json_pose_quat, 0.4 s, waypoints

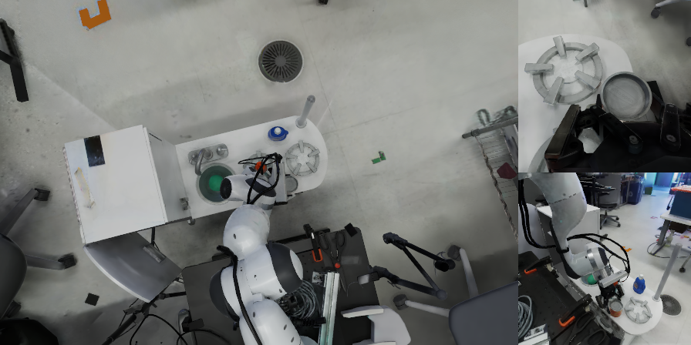R 529 -92 29, -7 -65 -76, -99 10 1, 73. Camera 497 21 1503, 7 -1 -100, -19 -98 -1
{"arm": {"position": [0.529, -0.092, 0.029], "rotation": [0.260, 0.630, -0.695, 0.229], "gripper": 0.073}}

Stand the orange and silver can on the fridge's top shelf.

{"arm": {"position": [0.531, -0.093, 0.028], "rotation": [0.254, 0.632, -0.695, 0.229], "gripper": 0.023}}
